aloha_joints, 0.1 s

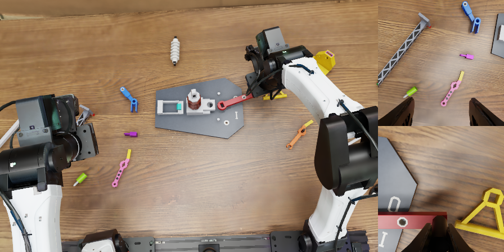R joints 11 116 86 -48 -2 -5, 430 -156 66, 24 9 -97, 31 -95 -1, 15. L joints 9 63 69 -69 0 -1, 245 285 238, 44 6 -90, 15 -99 0, 50. Camera 34 27 900, 33 2 -94, -4 -100 -4
[0.160, 1.108, 1.199, -1.210, 0.004, -0.025, 0.54, 0.199, 2.023, 1.506, -0.830, -0.039, -0.092, 0.16]

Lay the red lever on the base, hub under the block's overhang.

[0.160, 1.108, 1.199, -1.210, 0.004, -0.025, 0.54, 0.211, 2.052, 1.514, -0.819, -0.003, -0.071, 0.00]
